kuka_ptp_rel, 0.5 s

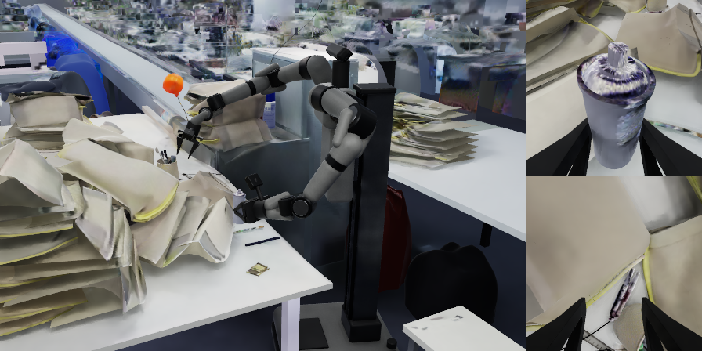R joints -59 55 -60 -87 8 19 -45, 557 -270 158, 38 19 -91, 92 -16 35, 45. L joints -26 93 -68 -107 52 -42 -27, 355 262 135, 59 -74 -31, -79 -62 -2, 38. Camera 443 1799 812, -10 -93 -34, -99 10 0

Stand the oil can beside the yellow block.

R: PTP_REL {A1 0.48, A2 -3.54, A3 0.78, A4 5.43, A5 -5.55, A6 -1.73, A7 -1.39}
L: PTP_REL {A1 2.30, A2 -0.67, A3 0.34, A4 4.07, A5 2.66, A6 -3.10, A7 -1.01}
L: GRIP(30.7)
